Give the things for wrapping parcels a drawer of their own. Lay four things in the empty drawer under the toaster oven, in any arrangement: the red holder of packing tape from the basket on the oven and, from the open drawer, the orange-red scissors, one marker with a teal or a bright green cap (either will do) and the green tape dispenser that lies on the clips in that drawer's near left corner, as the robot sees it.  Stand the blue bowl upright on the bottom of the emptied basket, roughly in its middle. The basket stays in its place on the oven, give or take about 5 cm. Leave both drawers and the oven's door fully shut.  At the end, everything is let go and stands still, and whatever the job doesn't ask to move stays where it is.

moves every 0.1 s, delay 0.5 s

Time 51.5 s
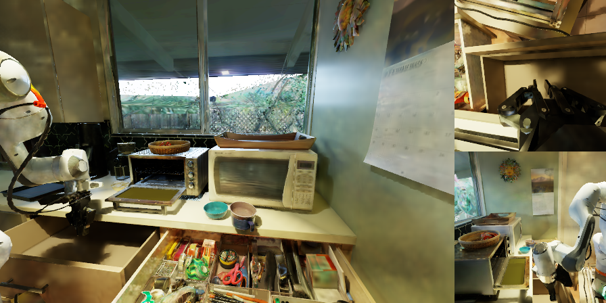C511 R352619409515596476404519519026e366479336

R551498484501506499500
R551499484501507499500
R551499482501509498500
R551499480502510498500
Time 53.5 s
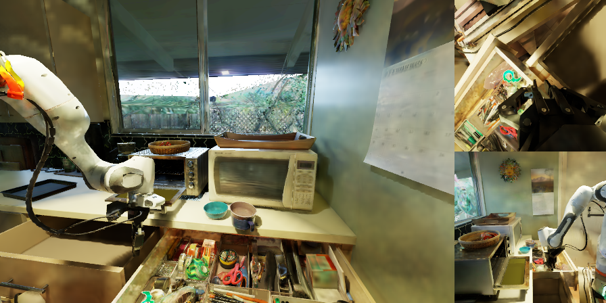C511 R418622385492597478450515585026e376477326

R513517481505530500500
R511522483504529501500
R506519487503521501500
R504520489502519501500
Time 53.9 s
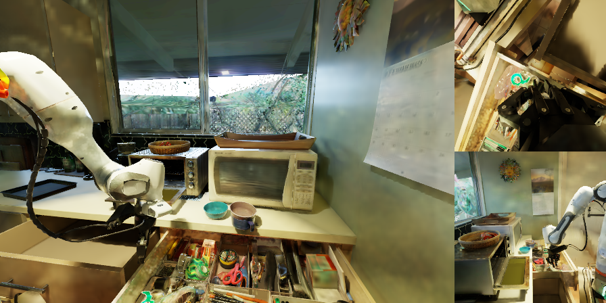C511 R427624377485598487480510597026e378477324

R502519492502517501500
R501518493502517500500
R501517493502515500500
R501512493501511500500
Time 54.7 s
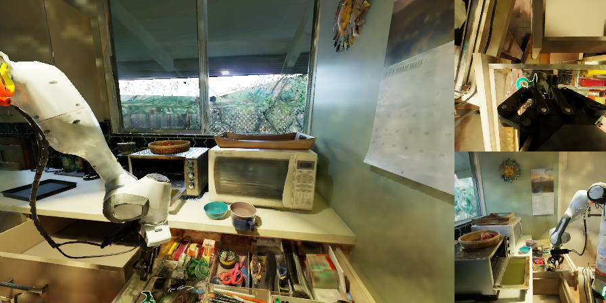C511 R431634372481598499519505598026e385478328

R500510493501509500500
R500508494501507500500
R500505494501505500500
R499503495
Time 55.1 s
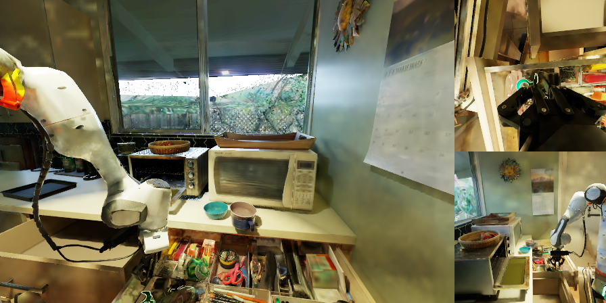C511 R432636371481598501526504597026e387479330

R499501496
R499500496
R499500496
R499500496
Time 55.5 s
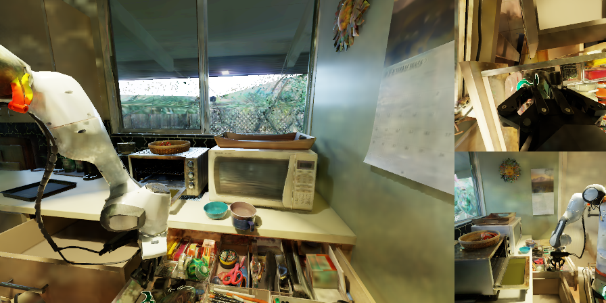C511 R432638371481598502531504595026e388479331

R499500497
R499499499
R499498500
R499498501
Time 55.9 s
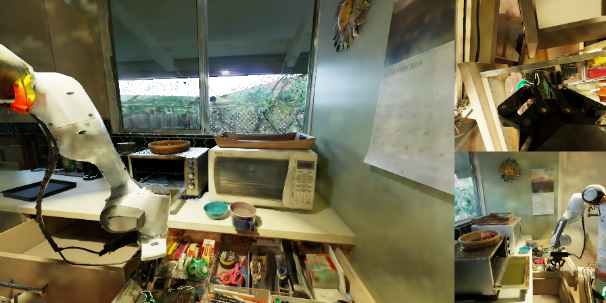C511 R432639370481598503533503594026e389480331

R499498501
R499498501
R500498501
hold
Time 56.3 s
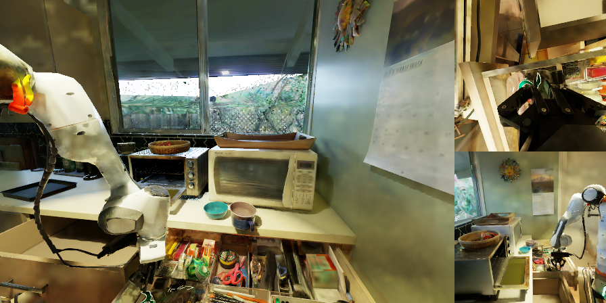C511 R432639369481598503533503594026e389480331

hold
hold
hold
hold
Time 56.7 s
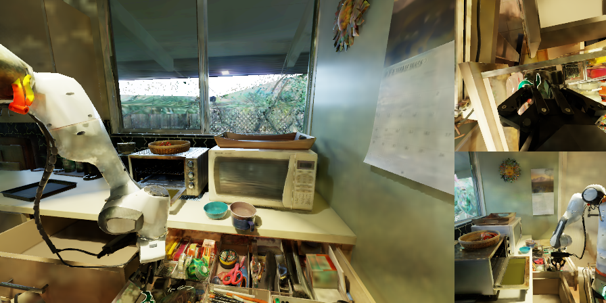C511 R432639370481598503532503595026e389480331

hold
R497510501499501501500
R495520502499502501500
R494525502
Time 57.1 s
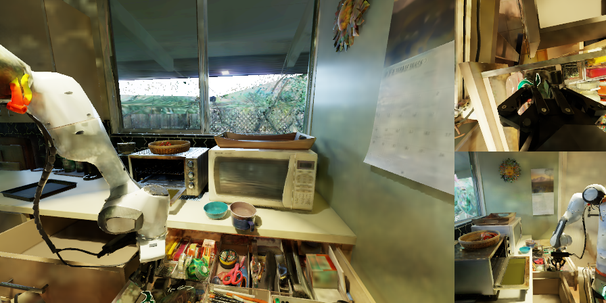C511 R432638370482598504533503594026e389480331

R495530501
R497528500
R499525501
R501522502
R502519503
R503518504
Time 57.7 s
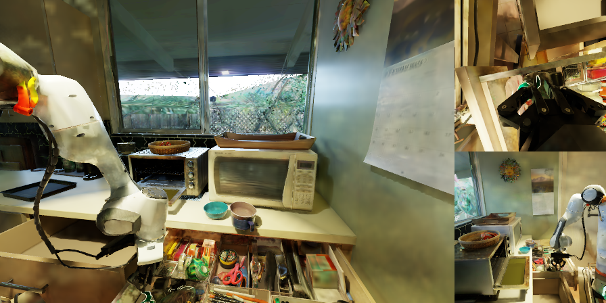C511 R430642370481598505535502594026e390480333

R504517504
R504514504499500500473
R505511503499500500473
R505509503499500500477
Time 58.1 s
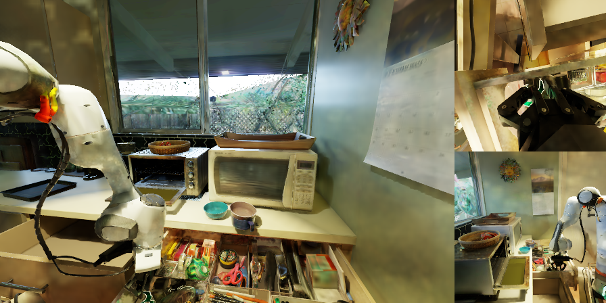C511 R428647369481598504534503594026e393483338

R504508503499500500484
R504508503499500500484
R504508503499500500484
R503506502
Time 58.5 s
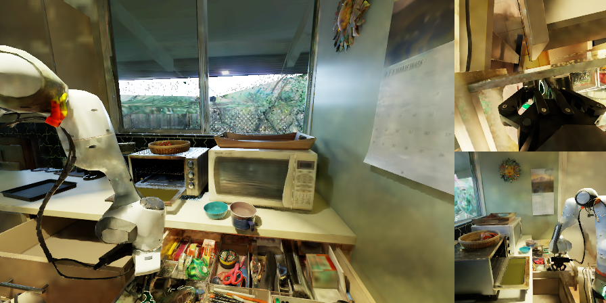C511 R428649370481598504534503594016e395484340

R502505501
R501504500
R501504500
R503491499
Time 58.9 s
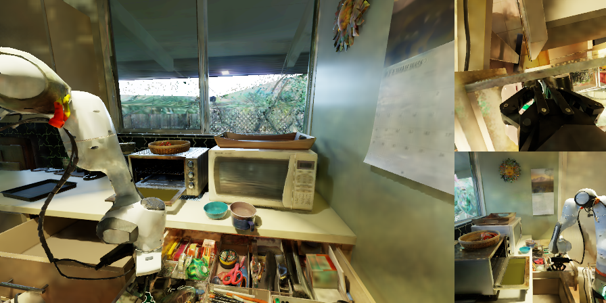C511 R429649370481598503534503594015e396484340

R505478499
R507466499
R506457499
R501459499
R496464499
R492475498
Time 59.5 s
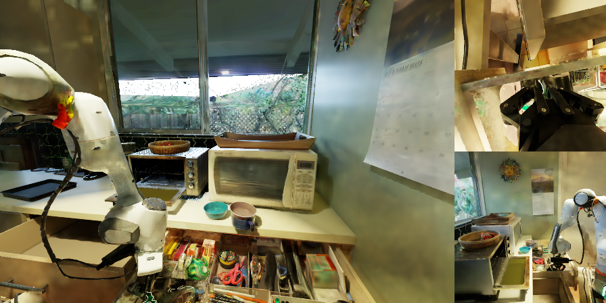C511 R430649370482598503534503594015e395484340

R489483496
R488489495
R489491494
R489491495
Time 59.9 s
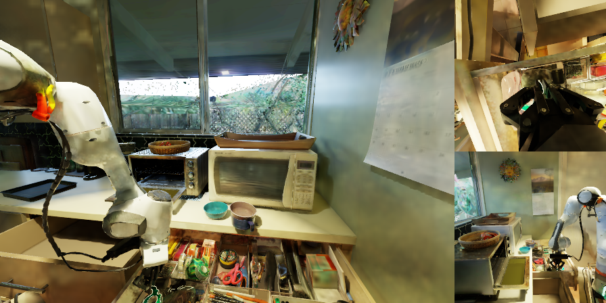C511 R434641371482598503534503594015e392482335

R490490495
R491490497
R494492498
R496494499
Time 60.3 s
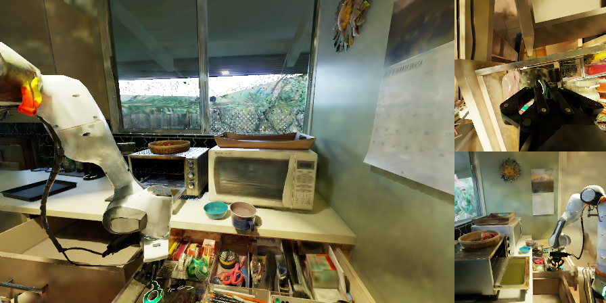C511 R434640371482598504534503594015e390480332

R499498500
hold
R501502500
R502503500
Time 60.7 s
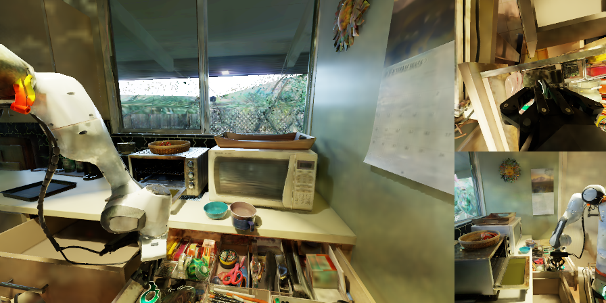C511 R432637370481598503534504594015e388479331

R502503500
R502503500
R502503500
R502503500
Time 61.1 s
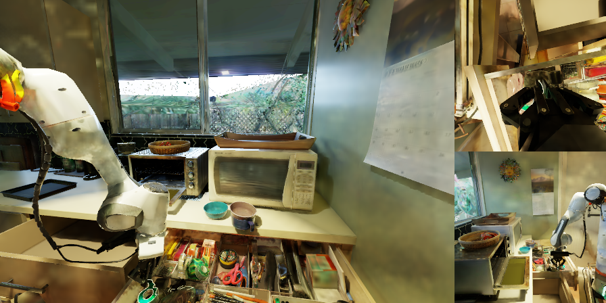C511 R431637370481598503535504594015e387479329

R502503501
R502502501
R502501501
R503501502
R502500502
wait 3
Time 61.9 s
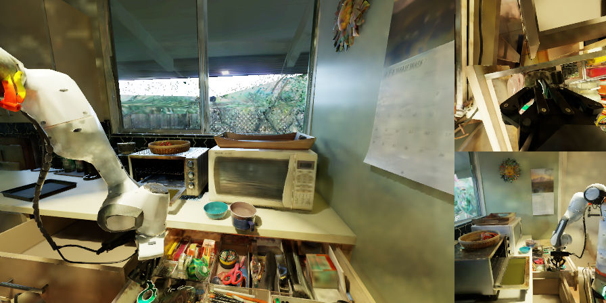C511 R431637370481598503535504594015e387479330

hold
R501493500500494499490
R501485501500488499490
R502476502499481498490
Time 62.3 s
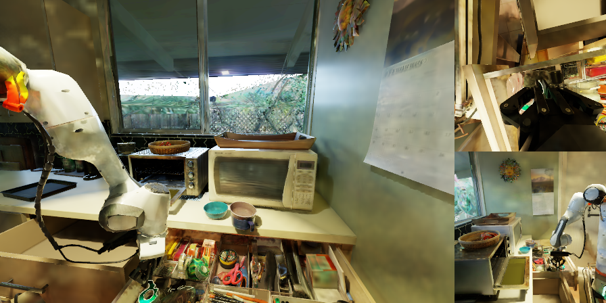C511 R432637370481598502534504594015e387479330

R501467503499476498490
R499463504499474498490
R496462505499472498490
R491467508499472498490
R488471510499471498490
R483478514499471498490
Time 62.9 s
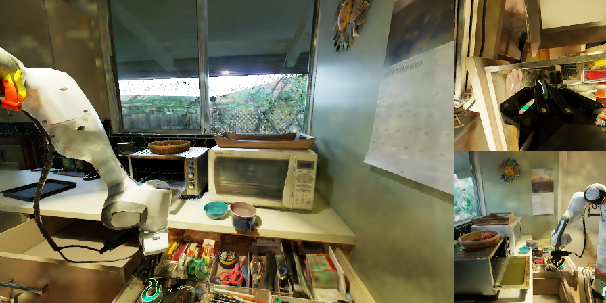C511 R433634371483599498520506598015e385478328

R479483516498471497490
R476487518498471497490
R475490518498471497490
R474491518498471498490
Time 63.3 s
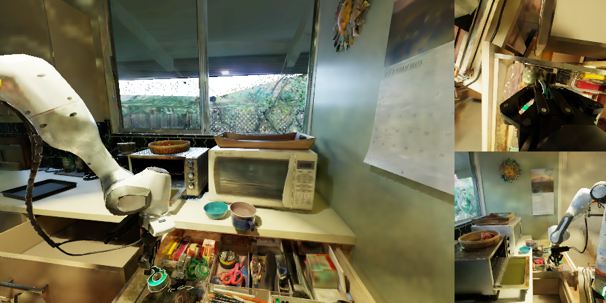C511 R432625374488599492490507599015e380477323

R475492517498471498490
R475492517497471498490
R476492518497471497490
R476491519497471497490
